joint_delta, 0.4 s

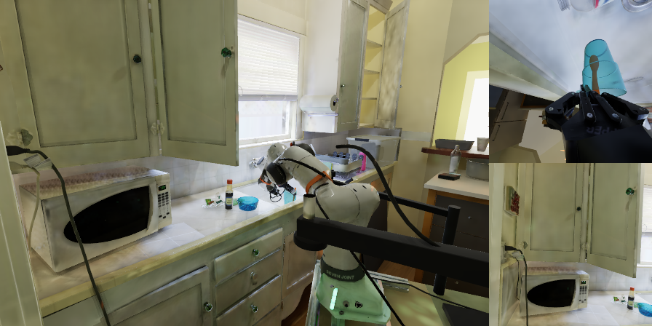R joints -39 67 -34 -61 -17 128 94, 299 -769 1, -52 -50 -69, 70 -71 -1, 8. Camera 8 795 549, 37 -90 -21, -93 -38 0

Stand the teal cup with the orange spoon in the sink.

R485535507563508479493493
